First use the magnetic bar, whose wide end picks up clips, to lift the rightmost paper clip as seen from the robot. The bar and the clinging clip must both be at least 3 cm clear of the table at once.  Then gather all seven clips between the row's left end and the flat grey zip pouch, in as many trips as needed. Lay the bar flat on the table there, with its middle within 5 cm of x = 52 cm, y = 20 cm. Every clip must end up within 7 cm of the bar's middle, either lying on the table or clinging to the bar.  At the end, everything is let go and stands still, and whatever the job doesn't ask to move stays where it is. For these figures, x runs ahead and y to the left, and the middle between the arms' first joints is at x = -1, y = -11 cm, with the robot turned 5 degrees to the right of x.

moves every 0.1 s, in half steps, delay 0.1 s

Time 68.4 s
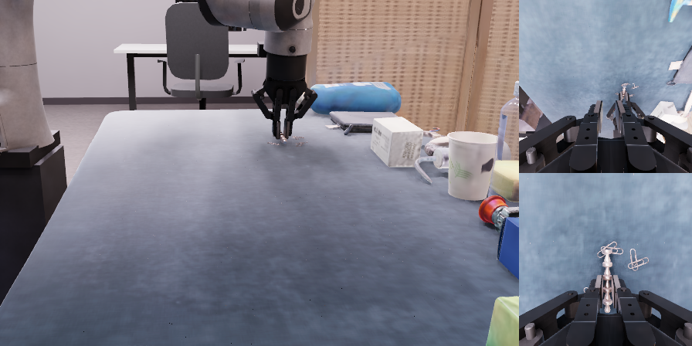C516 R512561520497599515599501515015e460457413 L488511580508580441599501515016e422411526

R500494500
R498484500
R498474500
R499444492
R501416482
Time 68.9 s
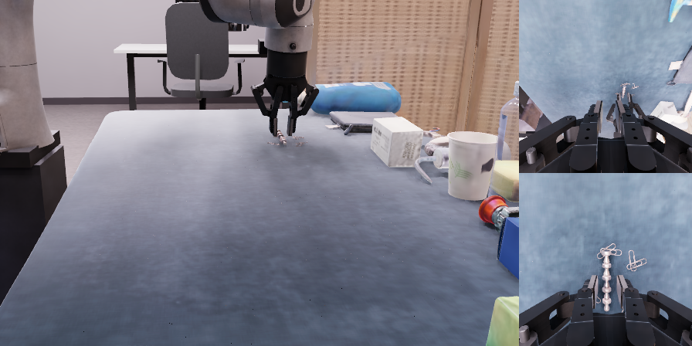C516 R512558521497599515599501515024e460455412 L488511580508580441599501515016e422411526

R505380446
R508358412
R504376393
R499404386
R486450411494500499500
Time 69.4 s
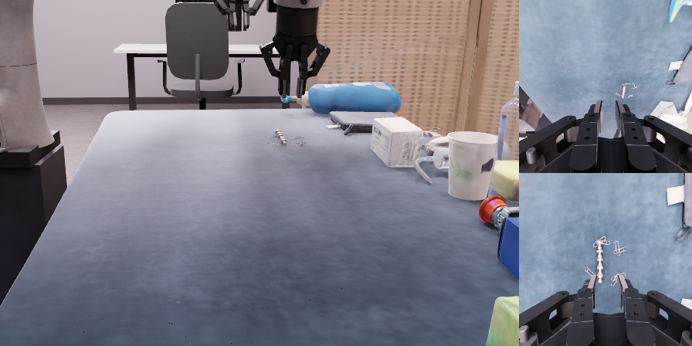C516 R517537515497598517599501514024e460444406 L488511580508580441599501515016e422411526

R478484438
R474504463
R475510478
R481508483
R488504486
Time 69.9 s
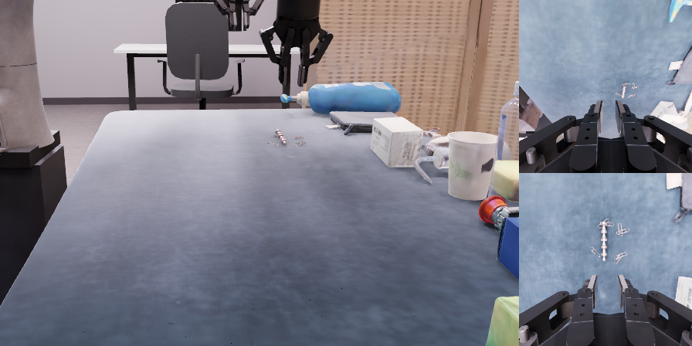C516 R516533507496599515599501515024e459436400 L488511580508580441599501515016e422411526

R496502489
R499502492
R501502496
hold
hold
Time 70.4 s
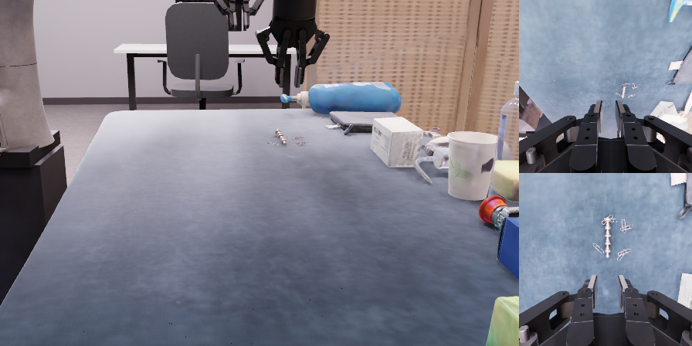C516 R514533505497599515599501515024e458434398 L488511580508580441599501515016e422411526

R501502504
R503502505
R501500504
R501500504
R501500504
R501500504
R501500504
R503500505
